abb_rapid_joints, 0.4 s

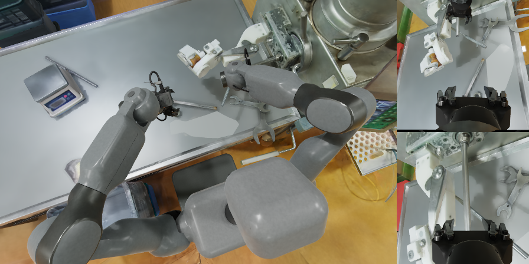R joints 91 76 -135 104 -108 38 25, 568 -267 308, 48 -31 -82, -86 0 -50, 66. L joints -101 -63 116 -106 -82 21 42, 466 60 431, 34 -39 -85, -93 1 -38, 69. Camera 115 85 1212, 24 -8 -97, -33 -94 0
T_ROB_R: MoveAbsJ [90.6,75.6,-134.6,103.8,-108.2,37.8,24.7], vmax, fine, tool0;
T_ROB_R: g_MoveTo 65.8;
T_ROB_L: MoveAbsJ [-101.3,-62.6,115.9,-105.9,-82.2,21.1,41.6], vmax, fine, tool0;
T_ROB_L: g_MoveTo 68.9;

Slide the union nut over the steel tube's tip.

T_ROB_R: g_MoveTo 66.0;
T_ROB_L: MoveAbsJ [-88.0,-64.7,116.7,-98.8,-84.6,20.4,37.4], vmax, fine, tool0;
T_ROB_L: g_MoveTo 69.7;
